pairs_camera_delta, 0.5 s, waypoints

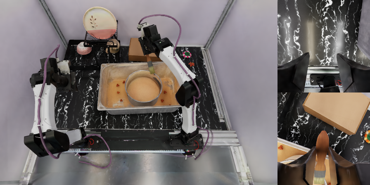R 45 -262 922, -24 -35 91, 91 -40 8, 23. L -370 -19 831, 1 -1 100, 100 -6 -1, 54. Camera 937, 0 -48 -88

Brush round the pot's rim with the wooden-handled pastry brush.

R: position x=+1 y=-4 z=-8 rotation rx=+1.3 ry=-0.5 rz=+0.5 grip=-23 | L: position x=+0 y=+0 z=+0 rotation rx=+0.1 ry=-0.1 rz=-0.1 grip=+1
